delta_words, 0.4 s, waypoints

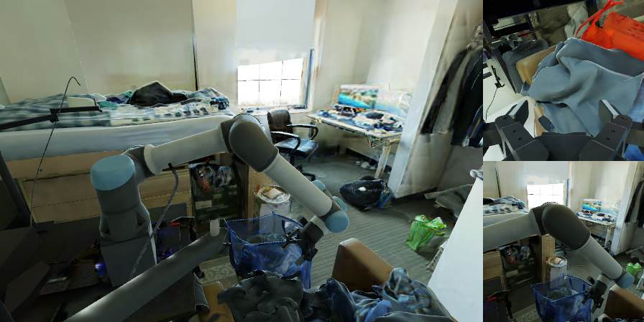R 193 691 668, -72 57 -39, 65 76 -9, 85. Camera 1434, 0 39 92, 100 0 0

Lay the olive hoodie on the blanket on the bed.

R right 20 up 32 near 65 tipaway 3 ccw 3 tipright 2 open 1
